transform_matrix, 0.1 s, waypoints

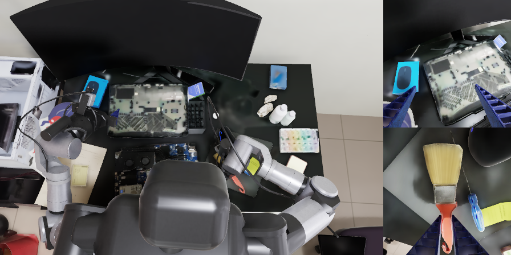R 245 -201 37, -1 -1 -100, 57 -82 0, 20. L 441 311 220, 78 -23 -59, -29 -96 -1, 103. Camera 37 -34 1210, 32 1 -95, 6 -100 1
right matrix: 0.822 0.570 -0.007 0.245 0.570 -0.822 -0.007 -0.201 -0.010 0.002 -1.000 0.037; gripper: 0.020
left matrix: 0.558 -0.293 0.776 0.441 -0.178 -0.956 -0.233 0.311 0.810 -0.008 -0.586 0.220; gripper: 0.103

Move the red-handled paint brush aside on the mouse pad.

right matrix: 0.818 0.575 0.012 0.246 0.575 -0.818 0.002 -0.199 0.011 0.005 -1.000 0.075; gripper: 0.000
